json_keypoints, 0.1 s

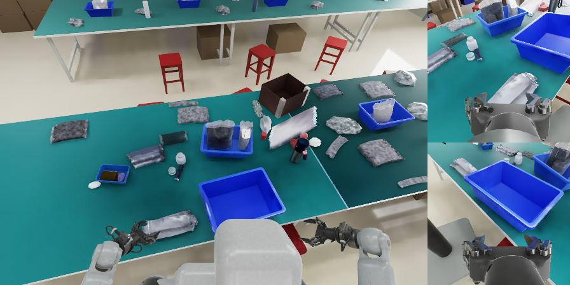R 298 -402 238, 36 56 -74, 88 -47 7, 89. L 320 327 201, 64 -37 -68, -55 -83 -6, 89. Camera -62 53 1345, 63 -2 -78, 0 -100 2
{"right": {"points": [254.4, -470.1, 326.7, 249.7, -376.9, 233.5, 345.9, -427.9, 241.7]}, "left": {"points": [244.3, 371.9, 282.0, 290.4, 282.1, 197.4, 350.6, 372.2, 204.2]}}

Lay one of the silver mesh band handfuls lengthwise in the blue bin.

{"right": {"points": [269.5, -461.2, 345.5, 249.7, -378.3, 246.4, 348.0, -410.4, 254.1]}, "left": {"points": [254.1, 376.2, 286.0, 293.1, 288.1, 197.6, 356.7, 370.1, 205.1]}}
